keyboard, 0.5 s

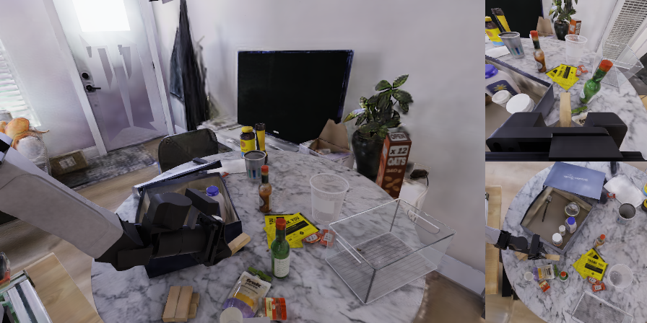R -73 459 417, 68 48 55, 66 -8 -75, 22. Camera 554, -3 45 89, 100 6 0

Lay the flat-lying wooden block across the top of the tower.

> a53 r4 s24 i1 e14 j1 x22
